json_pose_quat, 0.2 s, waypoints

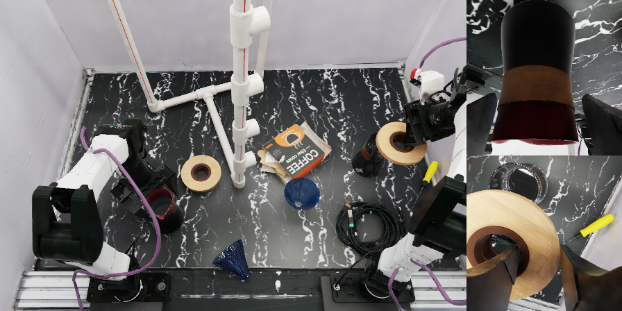R 328 -414 214, 46 18 -87, 35 -94 -1, 41. L 197 234 98, -13 -15 -98, 77 -64 -1, 90. Camera -171 20 976, 50 2 -86, 1 -100 -2
{"right": {"position": [0.328, -0.414, 0.214], "rotation": [0.048, -0.952, -0.171, -0.250], "gripper": 0.041}, "left": {"position": [0.197, 0.234, 0.098], "rotation": [0.038, 0.901, 0.422, -0.092], "gripper": 0.090}}

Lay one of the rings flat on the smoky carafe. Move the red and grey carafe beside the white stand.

{"right": {"position": [0.343, -0.410, 0.202], "gripper": 0.025}, "left": {"position": [0.199, 0.236, 0.117], "rotation": [0.036, 0.903, 0.418, -0.089], "gripper": 0.091}}
